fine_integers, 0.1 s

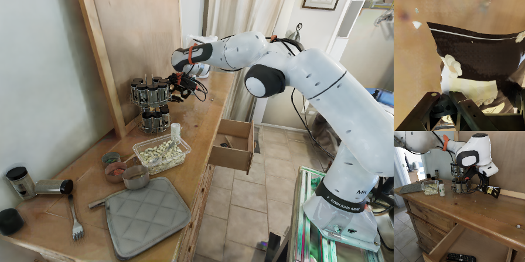R 815 -260 68, 38 5 -92, 84 39 37, 55. Camera 234 599 505, 38 -76 -53, -88 -47 5
81512,-25981,6837,15408,23632,3669,5485

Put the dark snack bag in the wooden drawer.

81695,-26099,7055,15444,23556,3664,5490
